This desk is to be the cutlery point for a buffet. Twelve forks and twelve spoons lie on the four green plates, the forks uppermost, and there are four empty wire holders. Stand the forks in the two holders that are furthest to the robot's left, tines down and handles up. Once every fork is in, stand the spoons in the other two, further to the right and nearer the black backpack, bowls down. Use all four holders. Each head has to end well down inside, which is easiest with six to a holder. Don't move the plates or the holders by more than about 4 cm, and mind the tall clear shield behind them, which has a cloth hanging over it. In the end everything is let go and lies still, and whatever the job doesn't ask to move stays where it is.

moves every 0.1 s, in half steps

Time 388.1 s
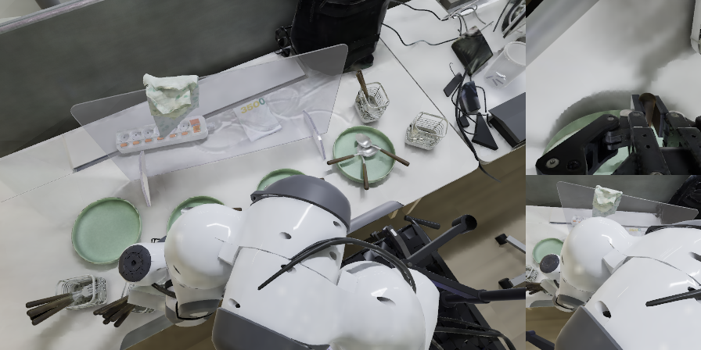C568 R440751275502599510402500522015e506594256

R500502500500500500486
R498502500500500500486
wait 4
R498494500
R498484500
R500470502
R502454502
R512434507496504500490
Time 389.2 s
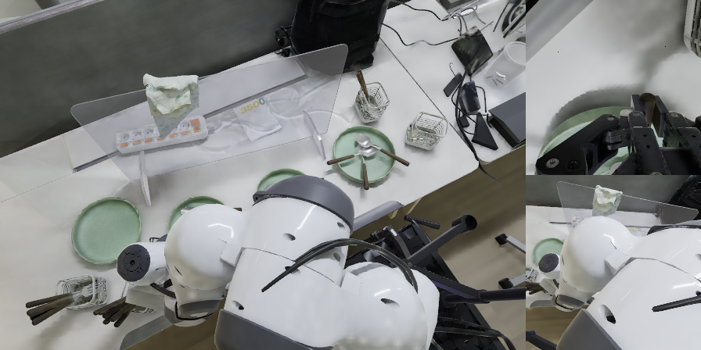C568 R439748276501599511403499523015e508593255

R525422512494506498490
R556412534488514499490
R582408554484520501490
R598420562482522503490
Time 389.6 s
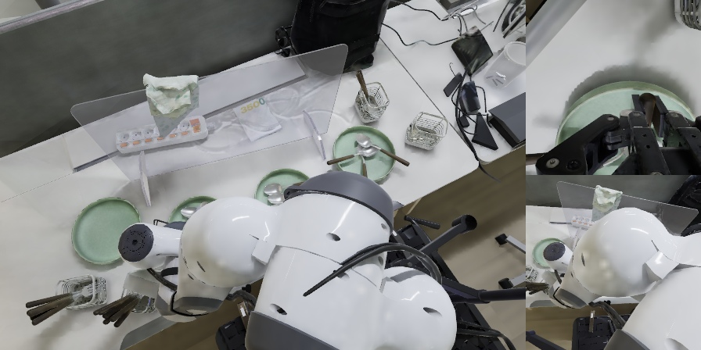C568 R444738281500600505405499532015e516587254

R602434562482520503490
R594446551482518503490
R587454543482518505490
R581458540481518507490
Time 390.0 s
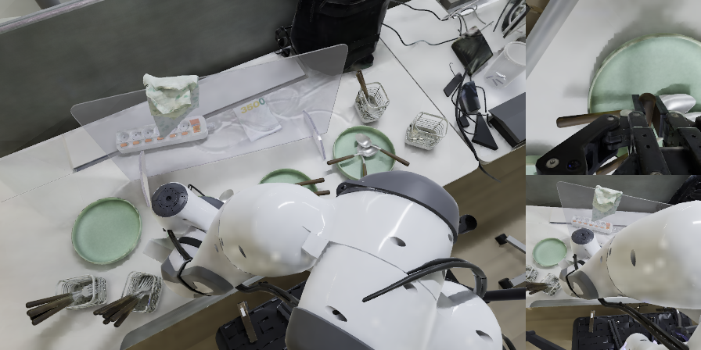C568 R457731292498600497410499545015e527582253

R577460540483518507490
R577462542483518507490
R577462544483520509490
R575462546483520509490
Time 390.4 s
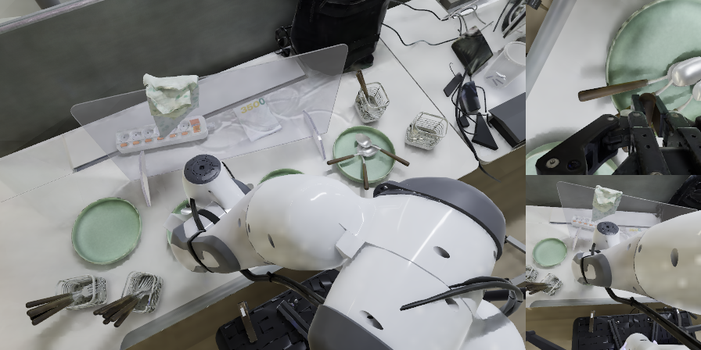C568 R468727300494599491417500556015e533580251

R575460546483520511490
R575460546483520513490
R571460543483518513490
R571460545485518515490
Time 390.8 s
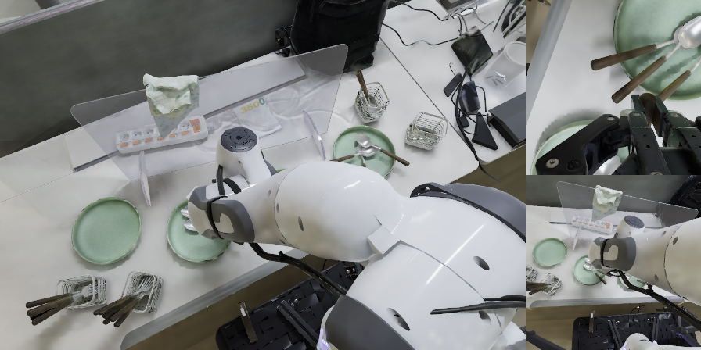C568 R479723308488598486425501566015e538578250

R569460545485520515490
R565460545485520517490
R563458545485520517490
R561456549487520519490
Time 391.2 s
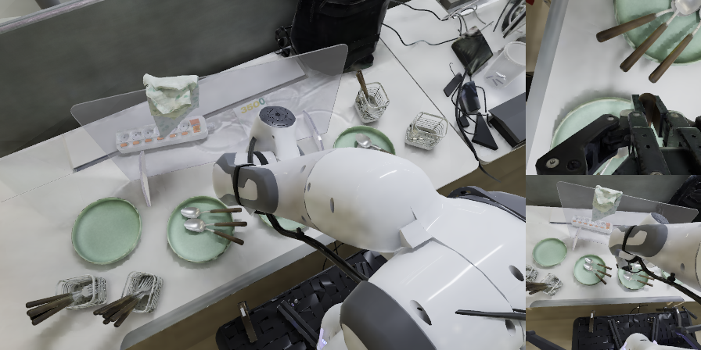C568 R492719316481596482434501575015e543577249

R556456552487520519490
R554456556488520521490
R554456558488520521490
R552456558488518521490
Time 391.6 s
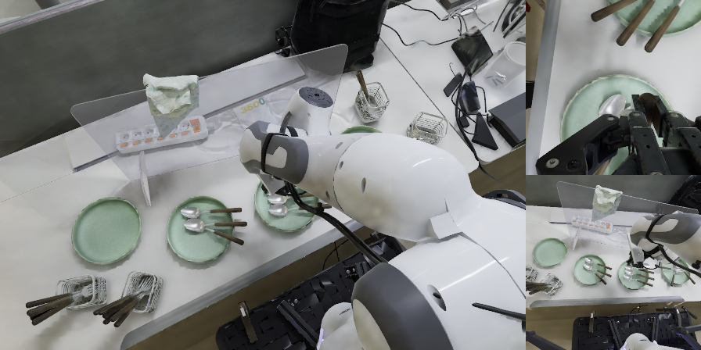C568 R502715324473594480445502583015e546577249

R552456560488518521490
R551456562490520523490
R551460564490520523490
R553462566492520523490
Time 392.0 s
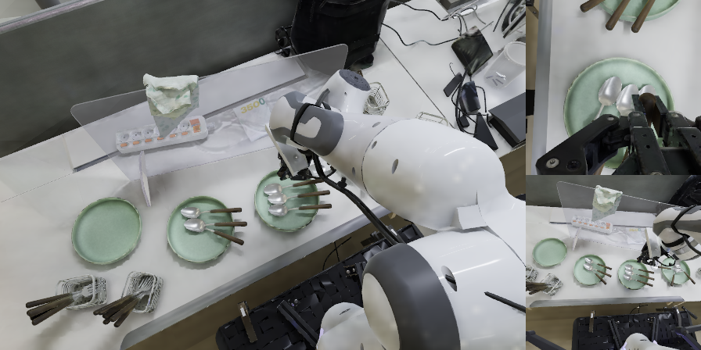C568 R513710332463591480456501590015e549577251

R553466570492518523490
R551468572492518523490
R553470574492518523490
R552472578494518524490
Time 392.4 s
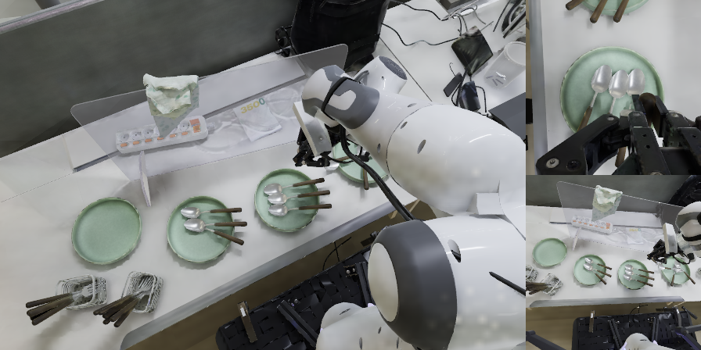C568 R523705340454587483467501594015e552578254

R552472578494518524490
R554472580496518524490
R556472582496518524490
R554474582498516524490
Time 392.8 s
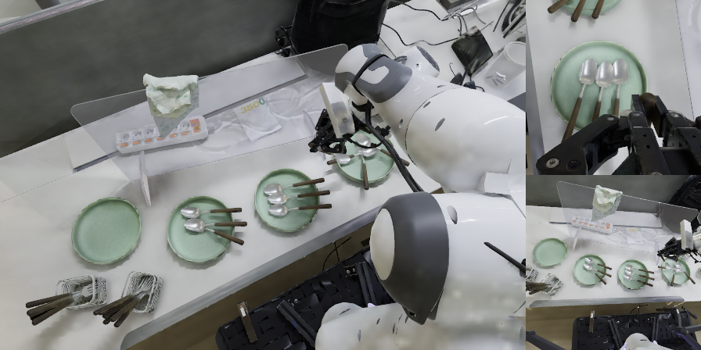C568 R533701349445582487479502598015e553579259

R556474582498516524490
R556474584498516524490
R556474584500516524490
R557474589502516524490
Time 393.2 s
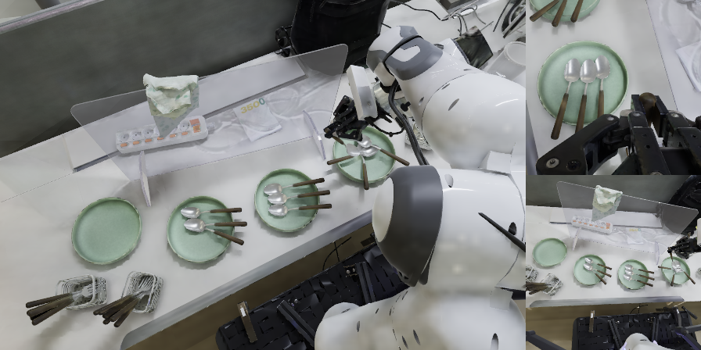C568 R543697358437577493491502600015e556582265

R559476589502516524490
R557476589502516524490
R559478589504516524490
R559478591504516524490
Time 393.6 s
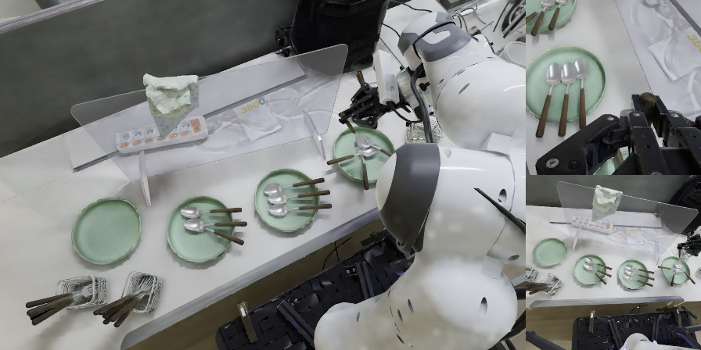C568 R553694368430572500502502600015e559585272

R559480591504514524490
R561480591504514522490
R563480593506514523490
R561480593506516523490
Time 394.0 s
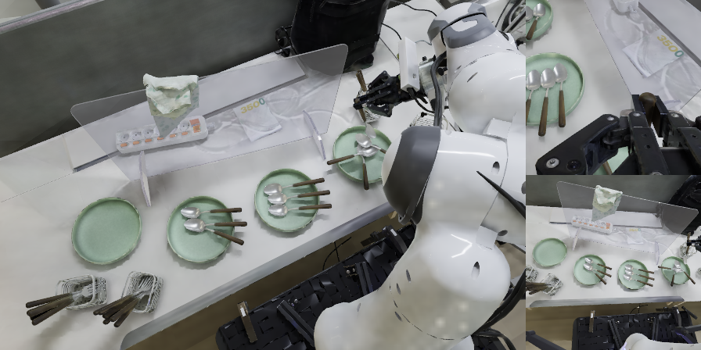C568 R563691378425565508512501599015e563590280

R561480595506516523490
R561482595504516524490
R559482593504516524490
R561484595504514524490
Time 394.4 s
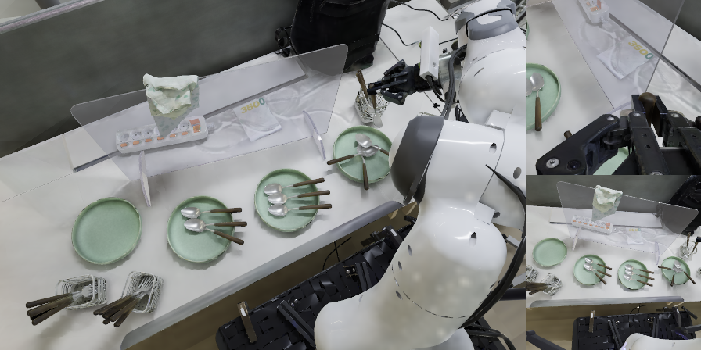C568 R572689388421559517522501598015e568596286

R561486597506514523490
R559486599506514523490
R551488598506514523490
R543488594508512523490
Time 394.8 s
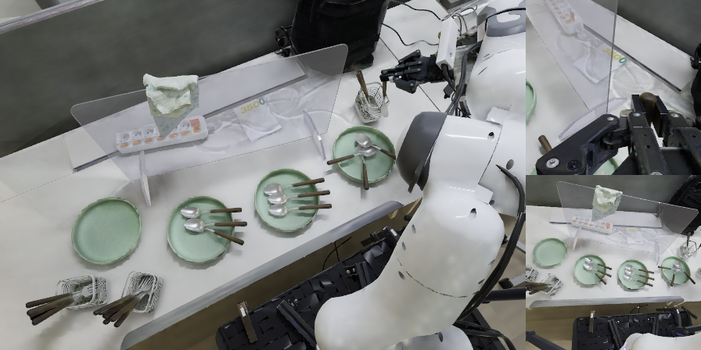C568 R582688399419552526531501595015e573603292

R534490585508510521490
R526490576507508519490
R521490564507506517490
R512490557507504515490
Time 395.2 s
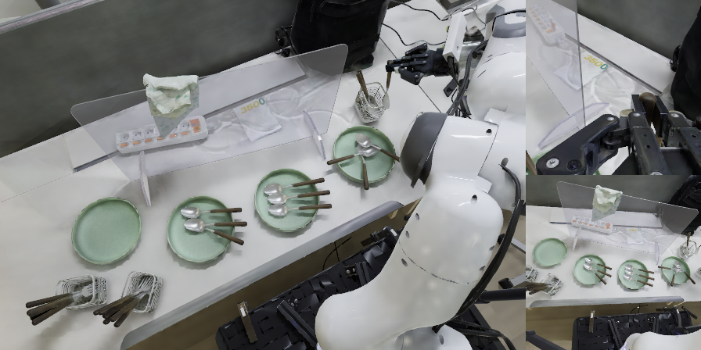C568 R586688408418548532537501593015e578610296

R504490550507502515490
R499490544507502513490
R497490540507502513490
R497490536505500512490
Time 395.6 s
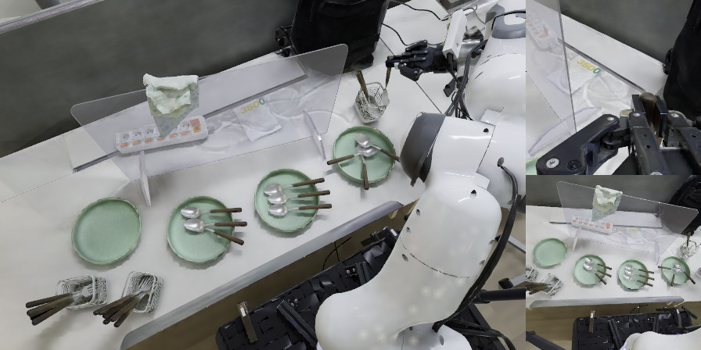C568 R587689412418545534538501592015e579613298

R493490534505500510490
R490492531505500510490
R488492527505500508490
R492490525505500508490
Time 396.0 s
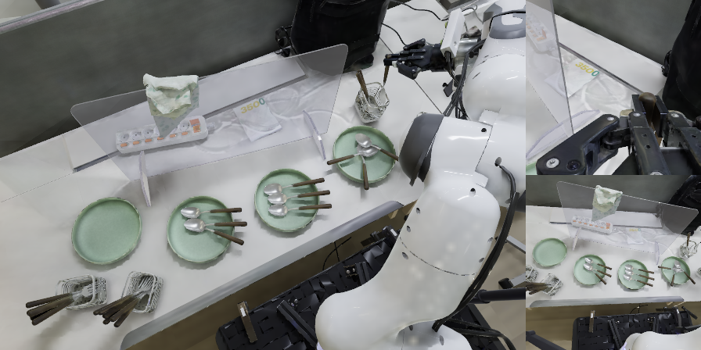C568 R586689413417544534538502592015e579614299

R496490524505500508490
R498490522505500508490
R498490520505500508490
R498490520505500508490
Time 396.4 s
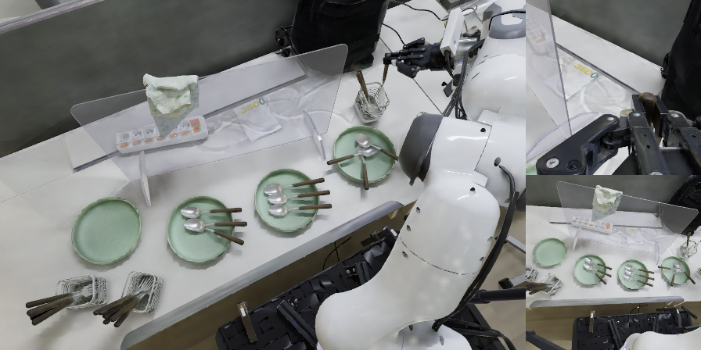C568 R585689415417543535539501592015e580615299

R499492516506500506490
R499494510
R500496504
hold
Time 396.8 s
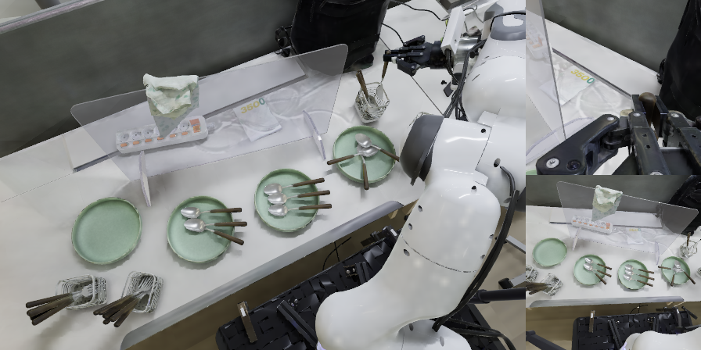C568 R586688416416541535539500592015e581617300

hold
R498498498
R496500498
R498500498
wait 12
R498516498
R498532500
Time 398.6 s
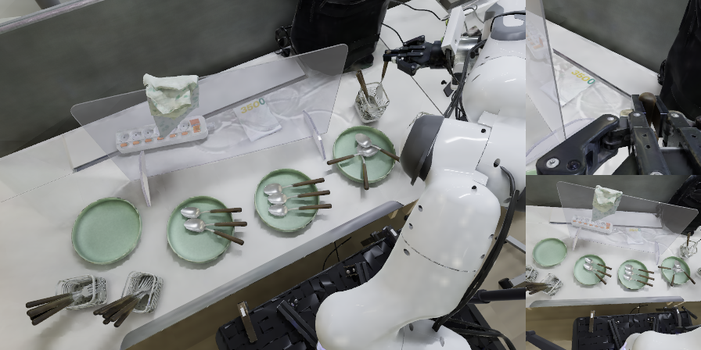C568 R585688416415540535539501592015e581617300

R502552500
R506568500
R512578503
R514576505
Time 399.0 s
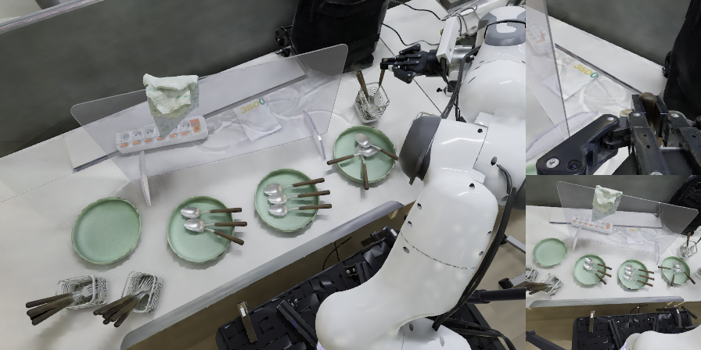C568 R585696415415541534538503592015e581620301

R514562507
R515550509
R515538513
R515532515
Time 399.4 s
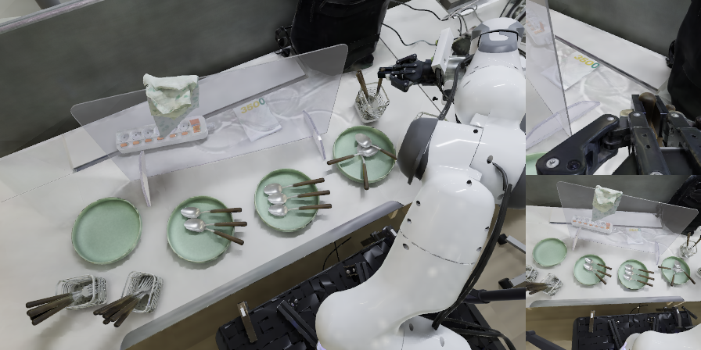C568 R586704413415541534538503592015e582623302

R515528515506500498490
R513524517506500498490
R513524517506500498490
R515526517506500498490
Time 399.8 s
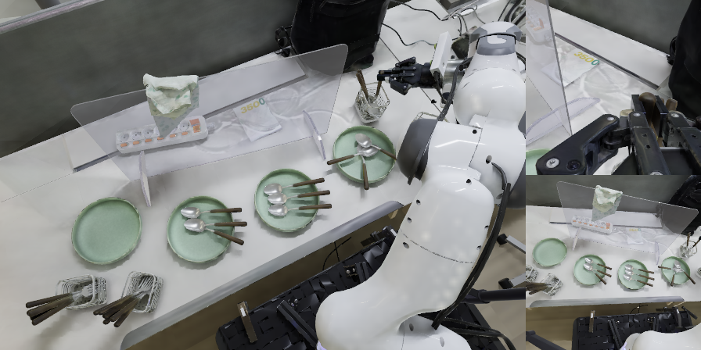C568 R586706413415541534538503592015e583624303

R515528517506500498490
R515522517
R513518517
R513512519
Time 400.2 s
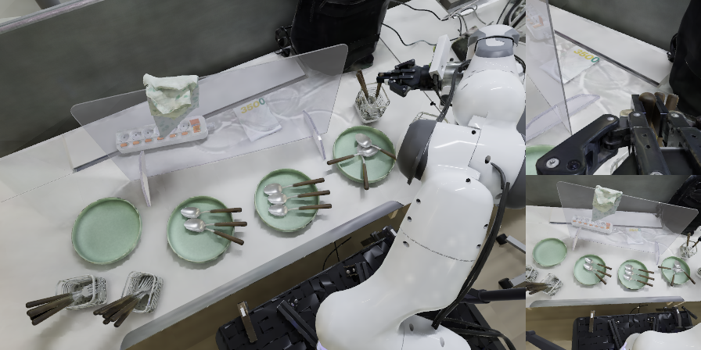C568 R587708413415541534538503592015e583625303

R513510519
R513508519
R511508517
R509508515
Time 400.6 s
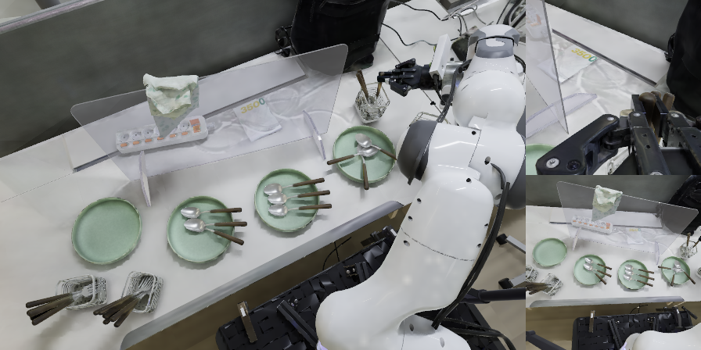C568 R587709414416541534538502592015e584626303

R507506511
R504504506
hold
hold
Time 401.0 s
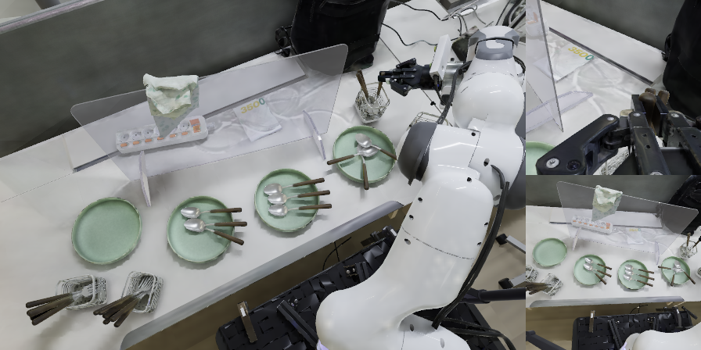C568 R588710415416541535538500592015e585628304

hold
hold
hold
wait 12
R498498498498502500516
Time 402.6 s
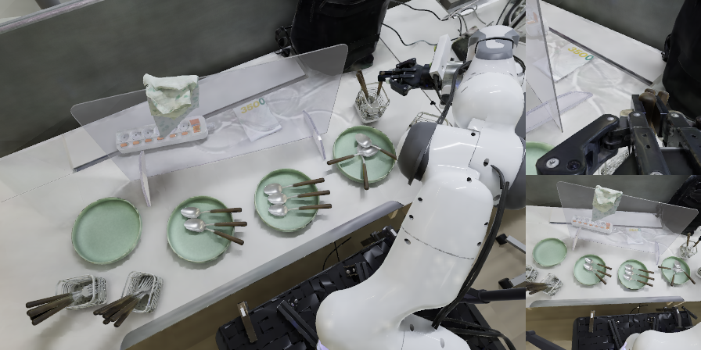C568 R588710415416541535538500592015e585628304

R498498498500502500516
R498498498500502500516
R500498500500500500507
hold
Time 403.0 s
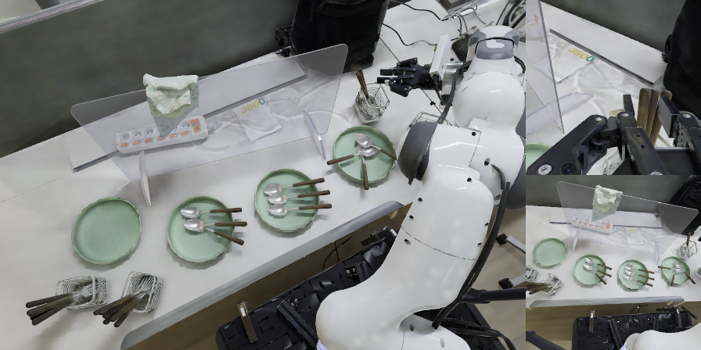C568 R588709415415540535538500592031e584628303

hold
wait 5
R508492497
R517480493
R525458484498496496500
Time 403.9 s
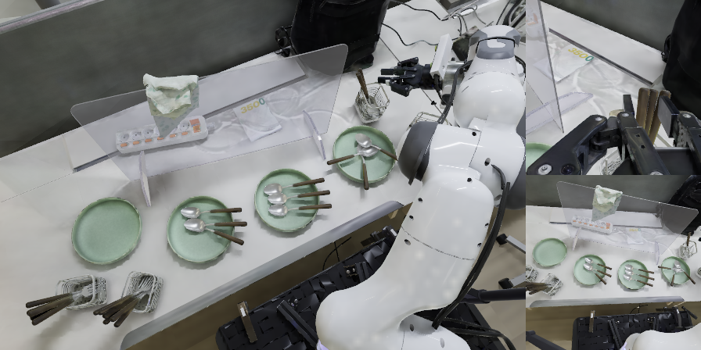C568 R589709415416541535539500592031e584627303

R534440472496492494500
R530436452493478487500
R525442434490466479500
R518462427488456473500
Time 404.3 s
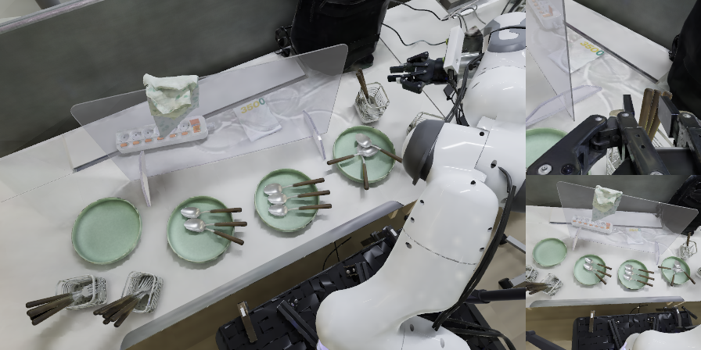C568 R593701409416548527530498595031e585623301

R511480429488452471500
R507498432490450469510
R505512434492448467510
R505520436495448465514
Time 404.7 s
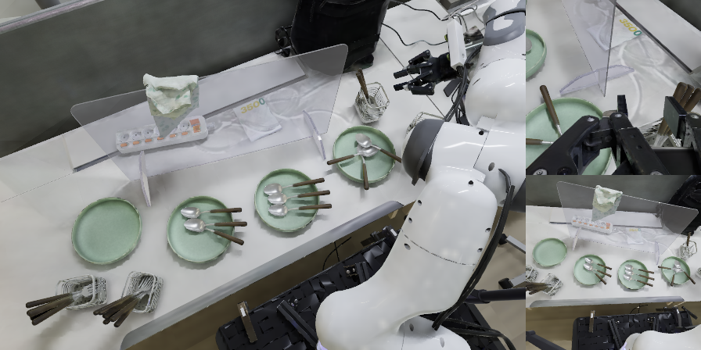C568 R594698401420559510511499599041e584622301

R507522438497446466506
R509522440498446468510
R512520443500446468505
R514518445502446470510
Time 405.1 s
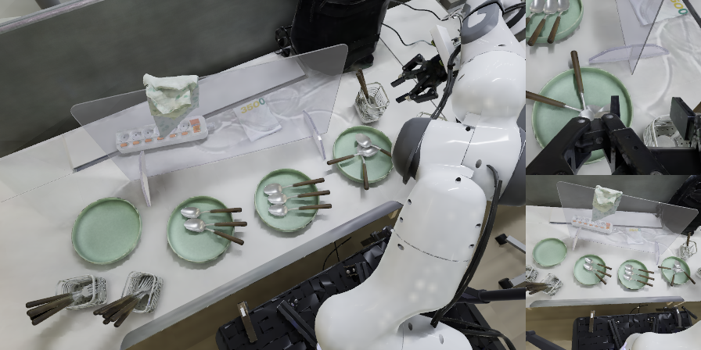C568 R594703393432573489483499599053e579622303

R516516447504446470505
R518514449506444472509
R520516451508446473505
R520520453510446475507
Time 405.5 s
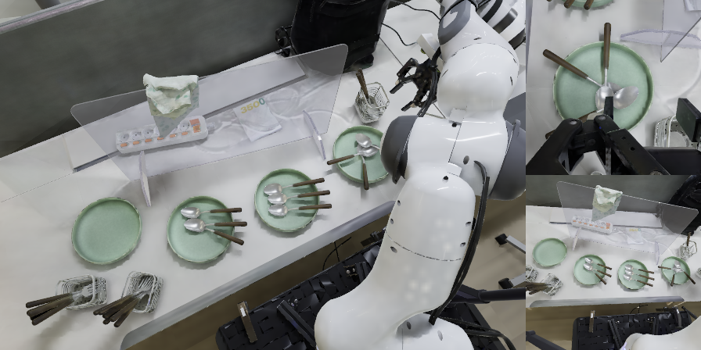C568 R596705387448582476458499591063e574620303

R519520455512446477500
R519520455512446479507
R521520457514446479500
R521520457515446481507
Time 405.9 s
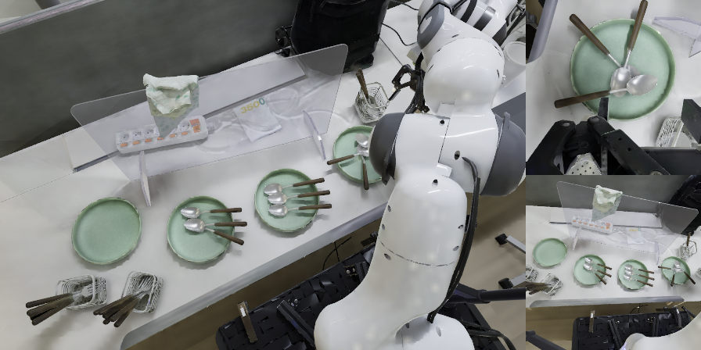C568 R598709383465589471436500577071e567615302

R521520459515446481500
R519518459515446483508
R519518461517444485500
R519518461519444487507
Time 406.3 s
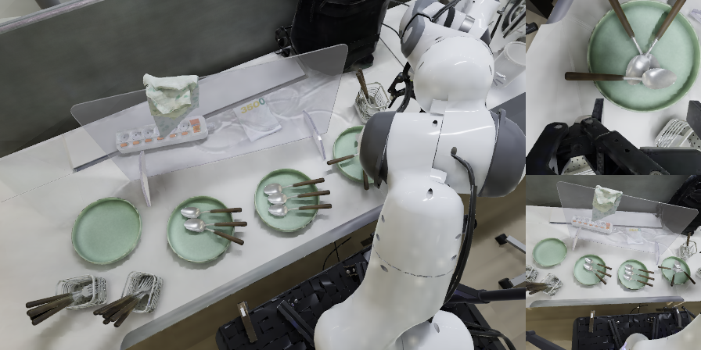C568 R601713381478593472420500560079e562610300

R521516463519444487500
R521516463519444489507
R521514467519444489500
R520514469521444492506
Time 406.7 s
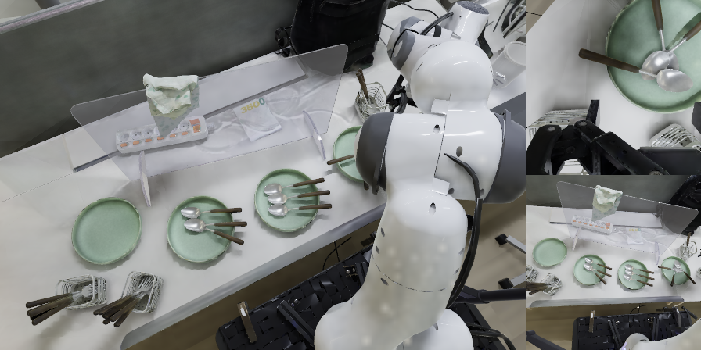C568 R604717378492597479406500534086e559603295

R518514471521444494500
R518514473522444496500
R516514475522444498500
R514512479522444498500
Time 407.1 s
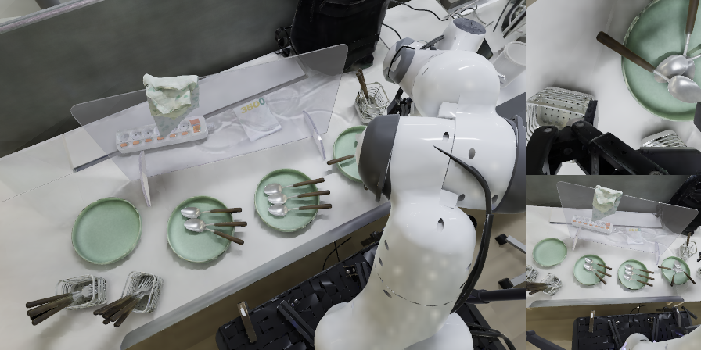C568 R607721375499599489400500508089e558598290

R513510481522442500500
R513508483524442502500
R515506483524442504500
R513502483524444506500
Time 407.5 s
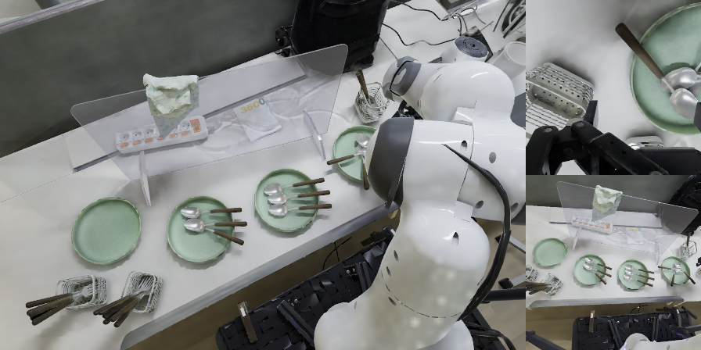C568 R609724373501600499402500480089e560595286

R511500485523446508500
R507496486523446510500
R507492486523444510500
R505488486523444512500
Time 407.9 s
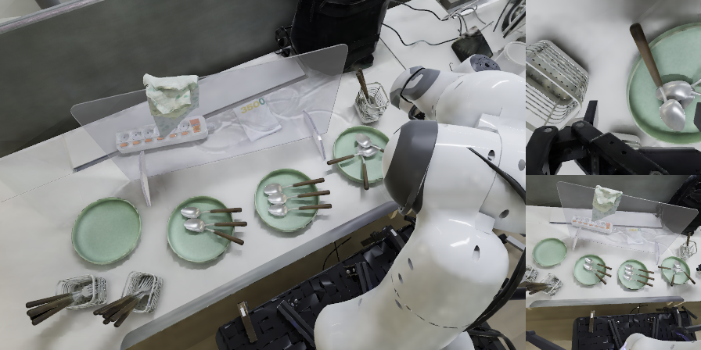C568 R610726370495599509411499455089e564592282

R505484484523444514500
R503478484523446514500
R503474482523446516500
R499472484519452513500
